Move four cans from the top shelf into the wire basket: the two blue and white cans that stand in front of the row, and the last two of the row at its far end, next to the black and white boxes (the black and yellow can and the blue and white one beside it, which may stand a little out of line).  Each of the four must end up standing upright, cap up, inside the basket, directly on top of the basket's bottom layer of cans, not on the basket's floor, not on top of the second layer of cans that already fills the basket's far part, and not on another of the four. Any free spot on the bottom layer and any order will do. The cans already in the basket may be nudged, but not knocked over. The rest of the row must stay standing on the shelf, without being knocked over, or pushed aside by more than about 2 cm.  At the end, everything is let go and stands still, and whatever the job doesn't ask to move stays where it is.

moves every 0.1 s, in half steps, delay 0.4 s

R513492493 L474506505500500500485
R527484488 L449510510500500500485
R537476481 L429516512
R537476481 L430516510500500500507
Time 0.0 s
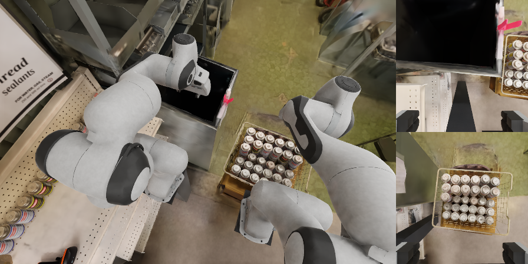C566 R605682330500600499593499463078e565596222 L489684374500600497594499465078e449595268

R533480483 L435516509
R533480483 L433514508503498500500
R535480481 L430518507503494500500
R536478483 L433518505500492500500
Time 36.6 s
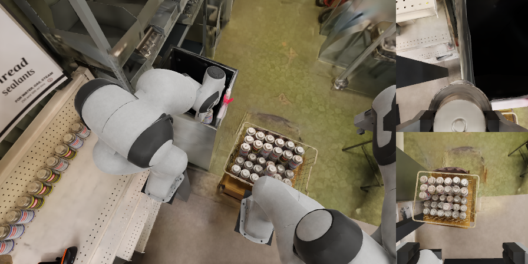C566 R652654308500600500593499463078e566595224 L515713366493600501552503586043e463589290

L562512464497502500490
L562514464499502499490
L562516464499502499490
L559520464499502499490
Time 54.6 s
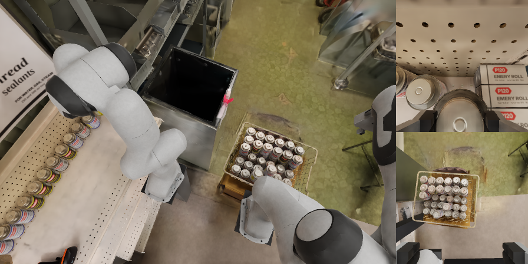C566 R652654308500600500593499463078e566595224 L361715384470595512536500593043e438596320

L497504503
hold
L500494500
hold
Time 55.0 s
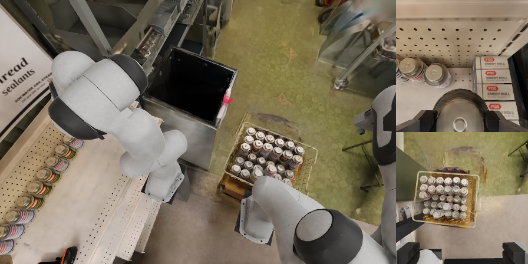C566 R652654308500600500593499463078e566595224 L369706380470595511536501593043e447590307

hold
hold
hold
hold
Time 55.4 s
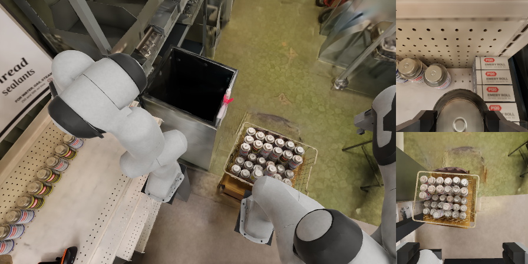C566 R652654308500600500593499463078e566595224 L368706380470595511536500593043e447591308

hold
L526502484
L549504468
L549502468
L548500475
L552504479
L570506476
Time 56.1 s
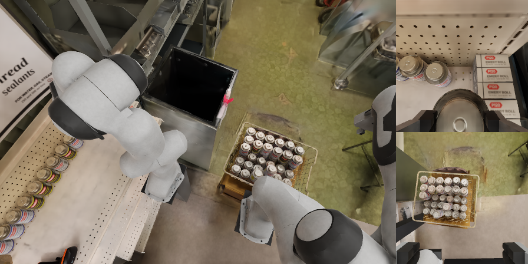C566 R652654308500600500593499463078e566595224 L373706378470595511536501593043e448590305

L570502478
L566500488500502500490
L570504495
L569504501
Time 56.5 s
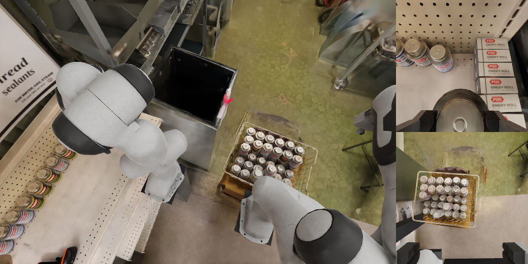C566 R652654308500600500593499463078e566595224 L385707373470595511536500593043e454589296

L570502508499502501490
L570500514
L567500519499502499490
L564500525499502499490
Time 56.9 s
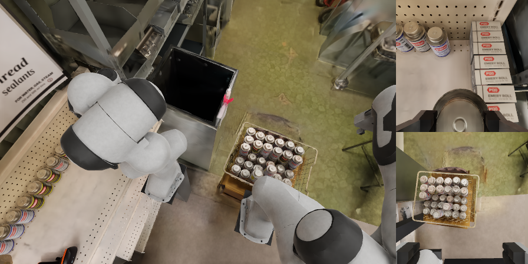C566 R652654308500600500593499463078e566595224 L399708371470595512537500593043e460590288

L564500528499504499490
L565502529
L565500529
L564500531500502500490
